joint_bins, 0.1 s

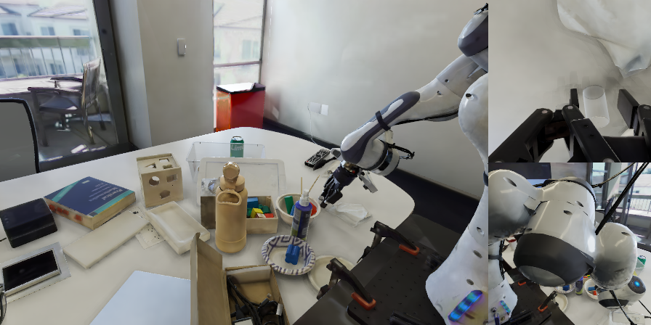R joints 105 -67 -150 -111 -20 169 -82, 480 -304 20, 31 26 -92, -64 77 0, 44. Camera 37 527 630, 65 -61 -46, -67 -74 4

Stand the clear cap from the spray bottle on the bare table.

128 128 128 128 128 128 128 127
